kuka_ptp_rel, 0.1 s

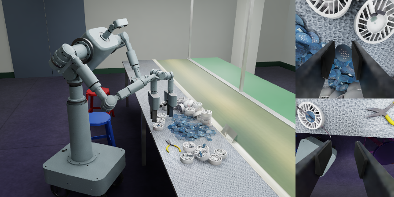R joints -2 86 -145 85 -143 107 26, 481 -139 135, 0 0 -100, 52 -85 0, 43. L joints -161 -101 130 -82 -8 108 97, 514 151 52, 1 1 -100, -63 78 0, 29. Camera 999 -1675 866, -32 88 -34, 94 34 0

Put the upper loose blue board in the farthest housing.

R: GRIP(43.0)
L: PTP_REL {A1 1.29, A2 0.26, A3 0.41, A4 -2.29, A5 0.40, A6 1.03, A7 -0.47}
L: GRIP(24.4)
